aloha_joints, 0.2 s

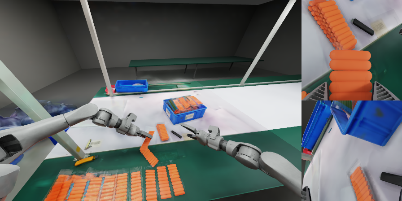R joints -85 -49 12 -112 109 -29 -4, 489 -224 159, 72 52 -45, -14 -53 -84, 119. L joints 18 70 49 -114 -111 53 9, 424 65 163, 14 -66 -74, -39 -72 57, 60. Base. Camera 54 24 733, 83 3 -56, 2 -100 -2
[0.310, 1.215, 0.856, -1.994, -1.937, 0.919, 0.154, 0.50, -1.476, -0.852, 0.208, -1.955, 1.903, -0.515, -0.062, 0.99, 0.000, 0.000, 0.000]

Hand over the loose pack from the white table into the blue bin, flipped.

[0.313, 1.220, 0.815, -1.966, -2.134, 0.875, 0.161, 0.45, -1.476, -0.852, 0.208, -1.955, 1.903, -0.515, -0.062, 0.99, 0.000, 0.000, 0.000]
